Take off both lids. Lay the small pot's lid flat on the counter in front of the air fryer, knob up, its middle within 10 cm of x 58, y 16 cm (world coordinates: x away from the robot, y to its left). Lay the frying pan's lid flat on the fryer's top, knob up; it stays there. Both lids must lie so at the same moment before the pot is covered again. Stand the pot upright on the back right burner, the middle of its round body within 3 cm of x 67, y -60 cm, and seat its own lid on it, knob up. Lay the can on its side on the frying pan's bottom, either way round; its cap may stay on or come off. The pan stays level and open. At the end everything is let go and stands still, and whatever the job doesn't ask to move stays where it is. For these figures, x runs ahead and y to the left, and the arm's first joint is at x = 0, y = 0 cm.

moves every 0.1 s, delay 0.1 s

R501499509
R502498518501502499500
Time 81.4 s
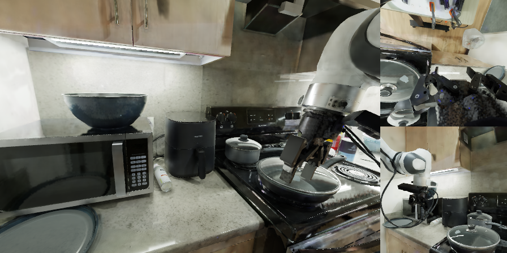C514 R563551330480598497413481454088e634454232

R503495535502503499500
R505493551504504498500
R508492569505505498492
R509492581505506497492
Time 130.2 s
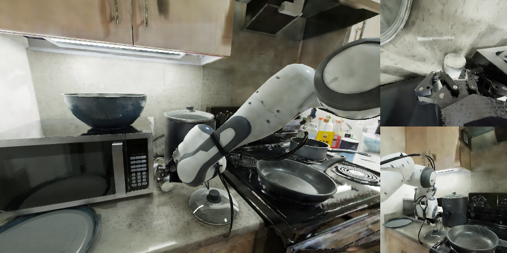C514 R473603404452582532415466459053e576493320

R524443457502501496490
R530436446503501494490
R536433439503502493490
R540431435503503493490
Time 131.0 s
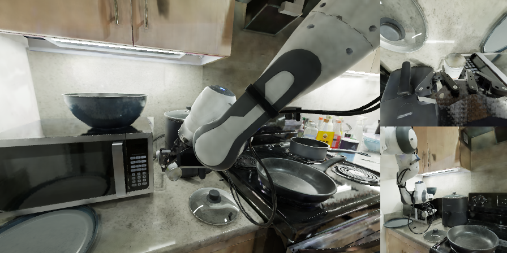C514 R484571376461585535413477457053e585462292

R545458473503513494490
R544467485502516495490
R544478501502521496490
R544485512502525497490
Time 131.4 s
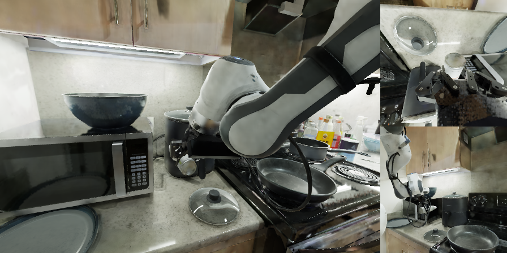C514 R498560367472587540407485468053e596453278

R545489520502528497490
R545490524502530496490
R544490526502531496490
R543488528503532496490
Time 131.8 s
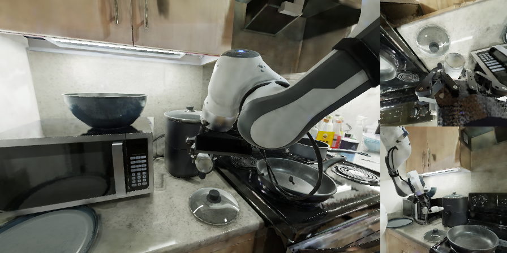C514 R514559370489589544401490495053e601451275

R542487530504532496490
R542486533504532496490
R544488534505532496490
R545489534505532496490
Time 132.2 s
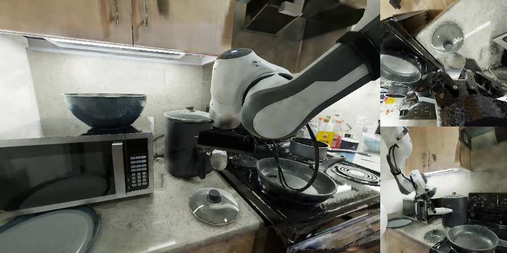C514 R529559375509590543404497527053e602450275

R549491532505532496490
R551493531505532496490
R554497528505532497490
R557499526505533497490
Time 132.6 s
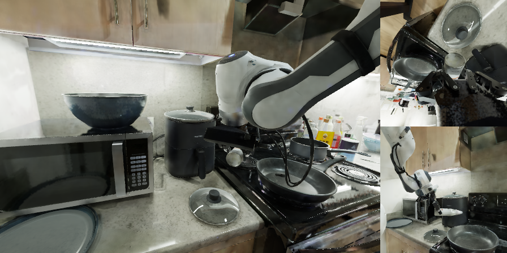C514 R547558379527589537418501557053e603450276

R560503523504533498490
R563505520504533498490
R563509516504532499490
R562513512504531499490
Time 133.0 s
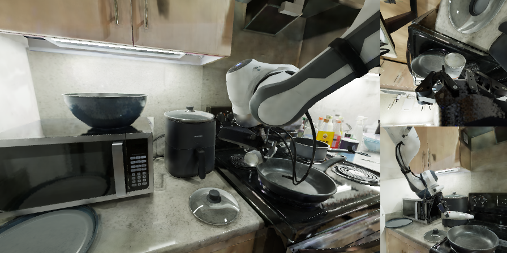C514 R568560382540588527440503580053e605450277

R555521510504528500490
R549529509503525500490
R536534509503519500490
R524538510504515500490
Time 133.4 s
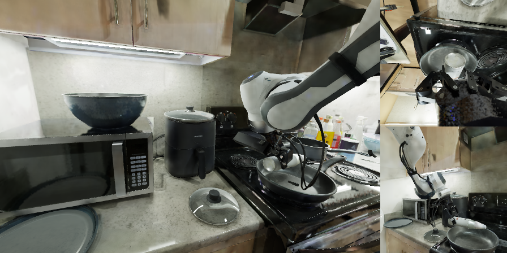C514 R587567381547587515464504593053e606451280

R511537513504510501490
R503535515505506501490
R498530516505504501490
R496525517505502502490
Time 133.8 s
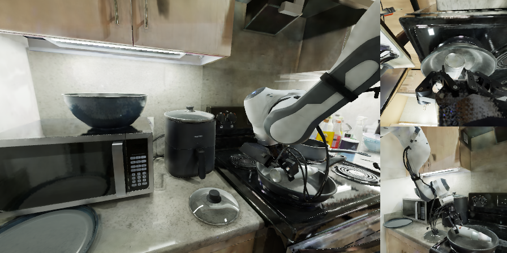C514 R593578380549586509474505596053e603453285

R495520517505501502490
R496517517505501502490
R496514517505501501490
R496512517505500501490
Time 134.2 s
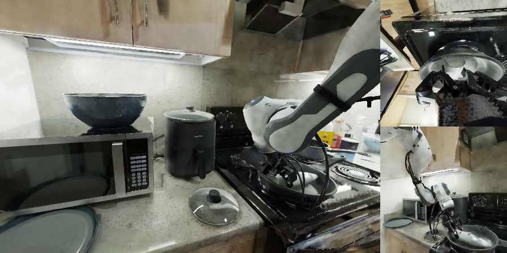C514 R594584380549587508476505597053e601454288

R495508517505500501490
R495505518505500501490
R494503517505500501490
R494503517505499501490
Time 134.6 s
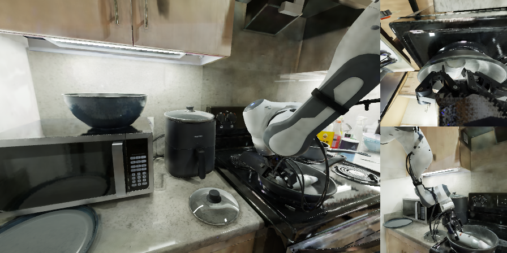C514 R594586380549587508476505597053e600455289

R494503517505499501490
R494503517505499501490
R495503516504499501490
R496502513503499500490
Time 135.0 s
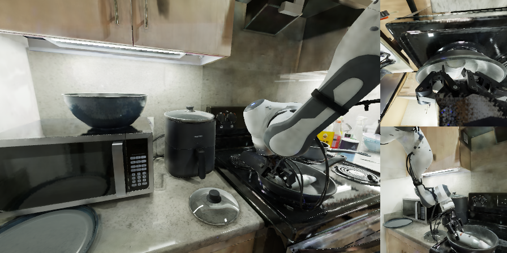C514 R593586381548587510476503597053e600455289

R497502509
R498501505
R499501502
hold
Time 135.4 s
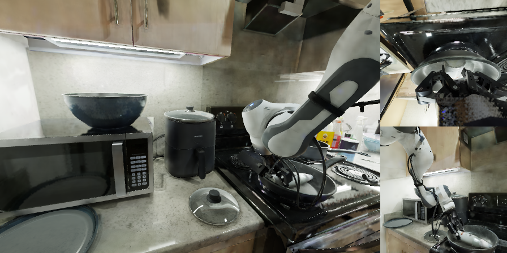C514 R593586384548587512476501597053e599456291

hold
hold
R499500499500500500517
R499500499500500500517
R499500499500500500517
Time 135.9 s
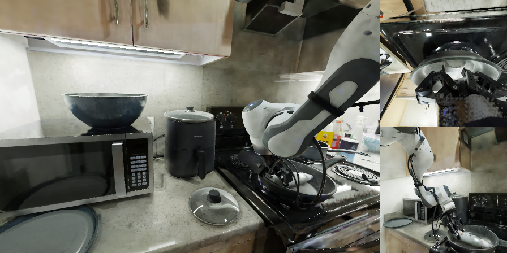C514 R593587384548587512475500597055e599456291

R500500499500500500511
R499489498
R497478498
R494461497
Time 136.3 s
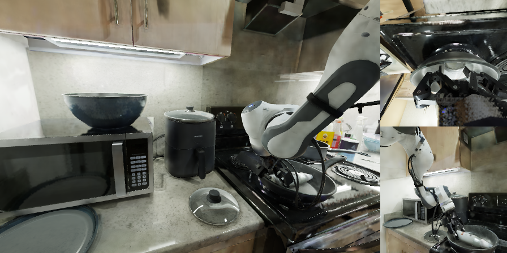C514 R592587385548587512475500597069e598456291

R492446494
R486441490499499499500
R480441486498497499500
R469454484496492500500
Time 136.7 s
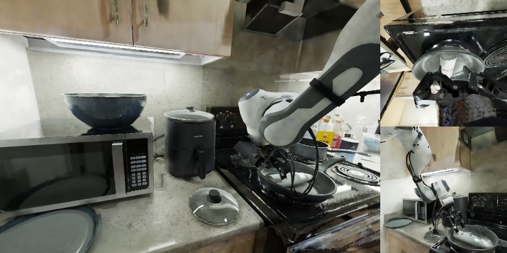C514 R588576386548586516475497597069e600454287

R461467483496488499500
R447481482495483499500
R436489482495479498500
R428497482496475497506
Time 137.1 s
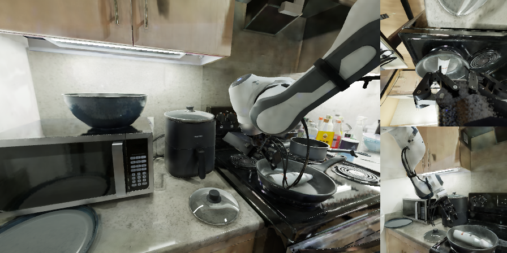C514 R574567384546586522463496593069e601452282

R423503485496473497506
R424516490497474497507
R425526495498475497500
R437536499498479497500
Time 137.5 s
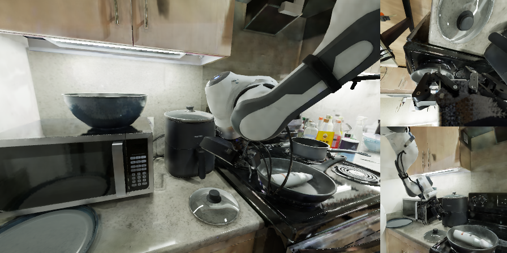C514 R549569379539586532441497581076e595454282

R446542501498483497500
R460543503498487497500
R470541505499490498500
R479535505499493498500
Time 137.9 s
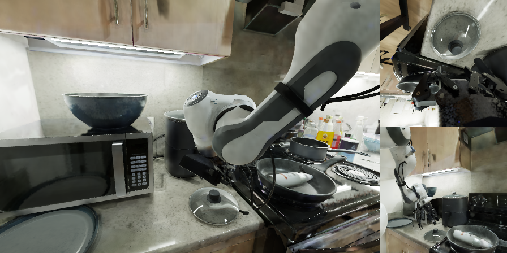C514 R533582377535586537429499570076e585459287

R486530505500495499500
R490524505500497499500
R494520504
R496516504
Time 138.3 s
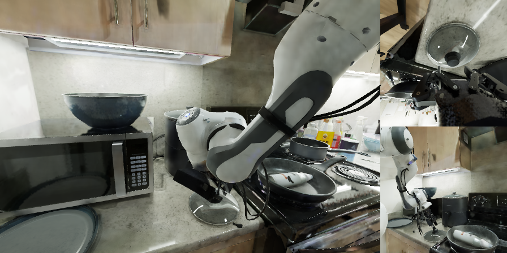C514 R528592377534586538425501566076e579464291

R498513503
R499510503
R499508503
R500504503
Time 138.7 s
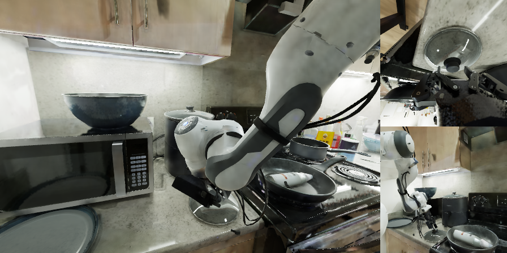C514 R527597377534586538425501566076e577467293

R500501504
R501498504
R501497504
R501496503
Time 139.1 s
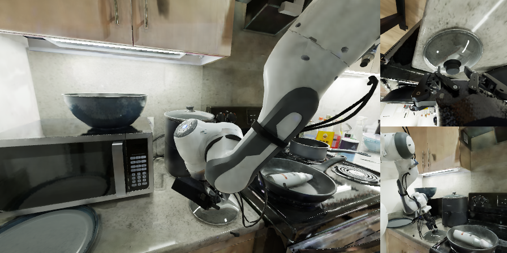C514 R527599377534586538425501566076e576467294

R501496503
R502497503
R502497502
R502498501
hold
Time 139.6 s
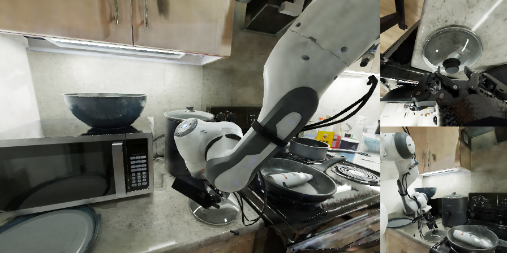C514 R527598378534586538425500566076e576467294

hold
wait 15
R501500499500500500460
R501499499500500500460
R501500499500500500460
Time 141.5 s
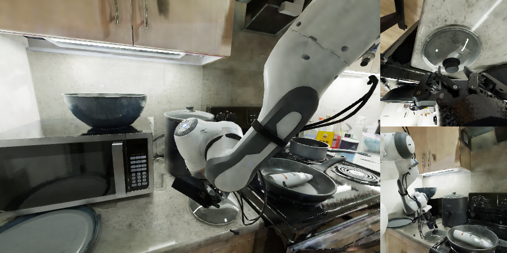C514 R527598378534586538425500566069e576467294

R501500499500500500460
R501500499500500500460
R501500499500500500460
R500492499500500500460
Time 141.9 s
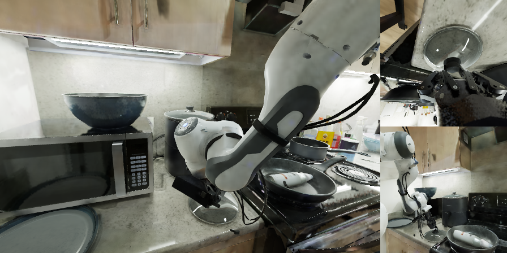C514 R527597378534586539425500566041e576467293

R499482500500500500460
R502463502500500500460
R504445504
R511427507
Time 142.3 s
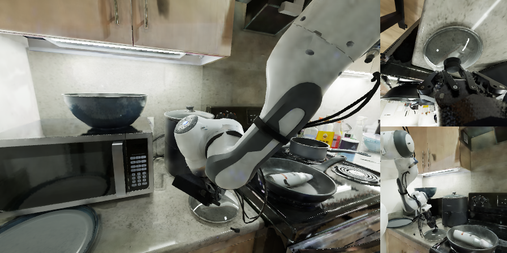C514 R528594379534585539425500566041e578465292

R517415509
R525415511
R530419513497498501490
R538432517497497501490
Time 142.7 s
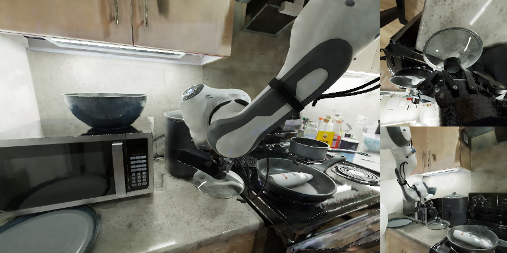C514 R532572383535584541425499566041e586458286

R543443520497497501490
R552458527497496501490
R559469532497495501490
R565481537497494501490
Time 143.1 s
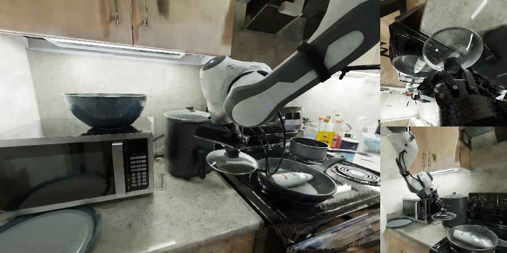C514 R546556390535584541424500565041e597453282

R567489542498492502490
R567493545499491503490
R567494547500490502490
R566493549501490502490
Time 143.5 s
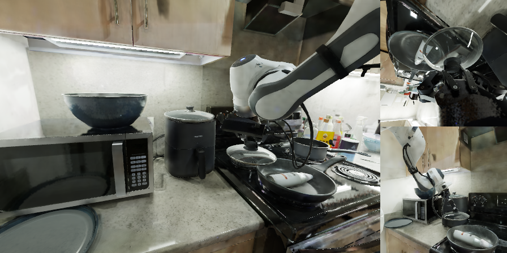C514 R568553401534586539422502562041e604452281

R566492550501490502490
R566491551501490502490
R565492552501490502490
R565494555501491502490
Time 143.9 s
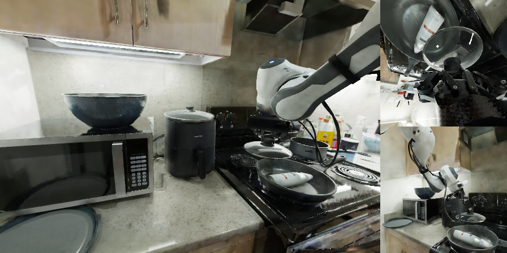C514 R591553413530586541418502557041e608452284

R564495558502491501490
R565495562502491501490
R565494565502491500490
R567494567503491500490
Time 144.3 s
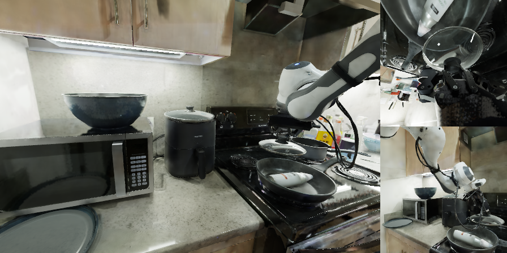C514 R613553423526587542414501551041e611453289

R568493569503491499490
R569494570503491499490
R568494570503491499490
R568494571504491500490
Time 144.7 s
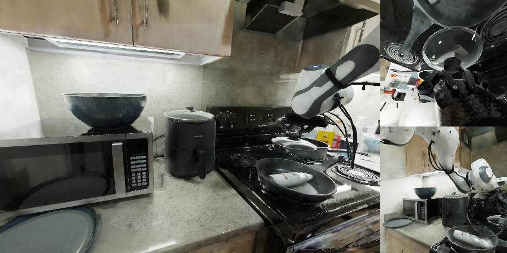C514 R635553436524587543411501546041e613458299

R569495572504491500490
R569496571504491500490
R569496570503491500490
R563497564502492500490
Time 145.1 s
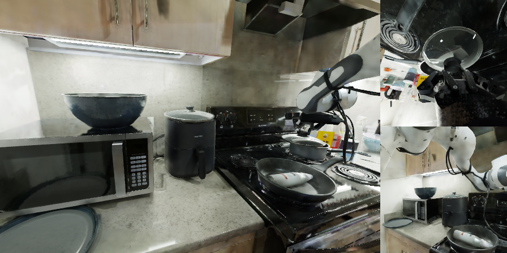C514 R657552450521587545408501540041e619466310

R558497561502492500490
R548497555502493501490
R541498550502494501490
R533501544503495501490
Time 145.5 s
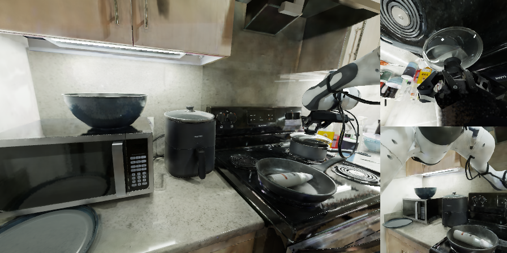C514 R675552461519587546407502536041e628476320

R528504539503495501490
R521509532503495502490
R516512527503496502490
R511513522503497502490
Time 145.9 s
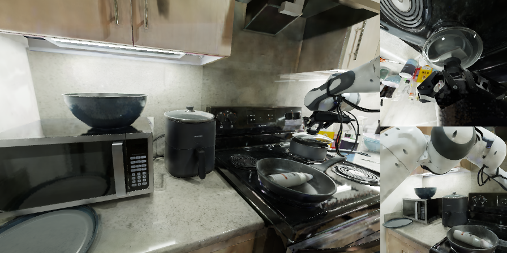C514 R683555468519587546406502533041e633485326

R507512518503497502490
R504509515503497502490
R503507513503497502490
R503502512503498502490
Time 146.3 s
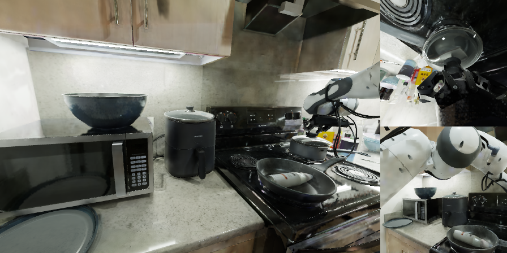C514 R684560470518587546405502532041e634490329

R504499512503498502490
R504498511503498501490
R504498511503498502490
R504499510503498502490
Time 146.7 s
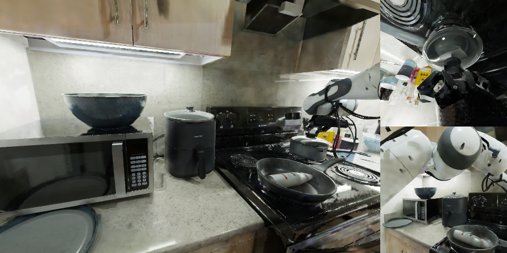C514 R684560470518587546405502532041e634491329

R504499510503498502490
R504498509503498501490
R503498507
R501498505
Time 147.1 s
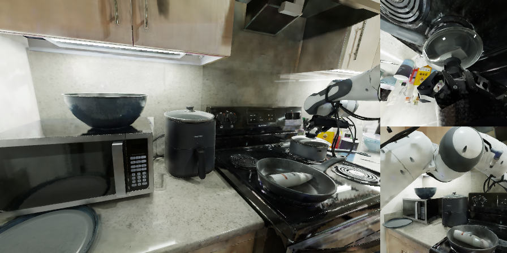C514 R685560472516586548405500531041e636492330

R499498503
R498498501
R499498500
hold
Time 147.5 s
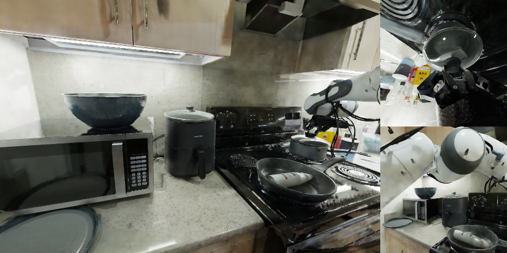C514 R685560473515586549405500530041e636493330

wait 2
R500500499
R500501500
R500504500
R500506500
R500508501
R501510501
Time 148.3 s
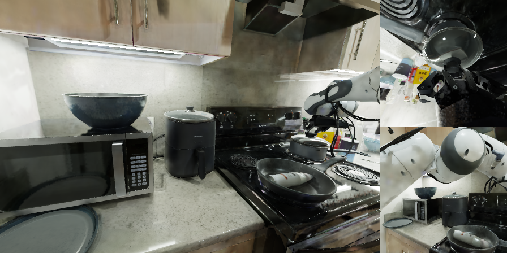C514 R685560473515586549405500530041e636493330

R501510502
R501510502
R500509501
R500509501
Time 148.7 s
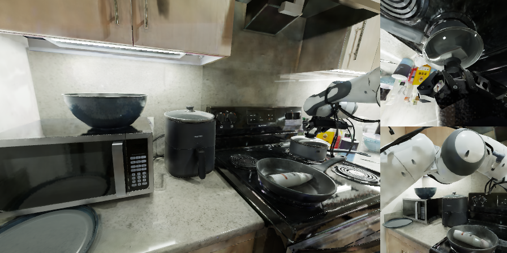C514 R685561474516585549405500530041e636494330

R500508500
R500508500
R500508500
R500508500
R500508500
R500508500
R500508500
